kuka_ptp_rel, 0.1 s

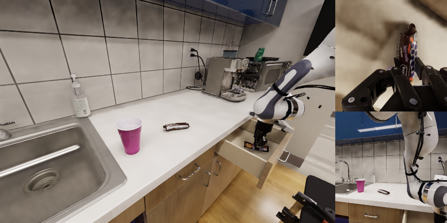R joints -50 46 3 -112 -3 157 -75, 402 -422 46, -1 3 -100, -47 88 3, 30. Camera 302 370 541, 66 -62 -42, -68 -74 2

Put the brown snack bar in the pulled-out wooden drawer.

PTP_REL {A1 -0.04, A2 0.08, A3 0.01, A4 0.07, A5 -0.01, A6 0.07, A7 -0.10}
GRIP(52.8)
